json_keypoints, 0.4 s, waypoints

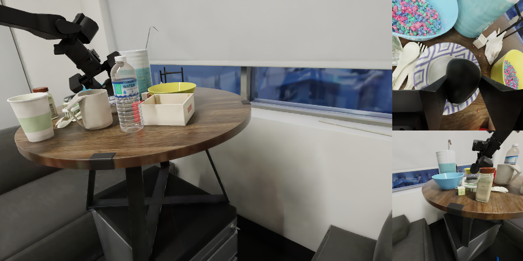R 629 99 88, 63 9 -77, 61 -67 41, 39. Camera 129 -611 229, 76 54 -37, 56 -82 -6
{"arm": {"points": [553.6, 88.1, 180.6, 610.6, 119.4, 75.5, 646.9, 79.4, 100.0]}}

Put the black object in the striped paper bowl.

{"arm": {"points": [560.6, 87.4, 164.1, 619.5, 116.2, 60.0, 652.1, 79.7, 82.3]}}
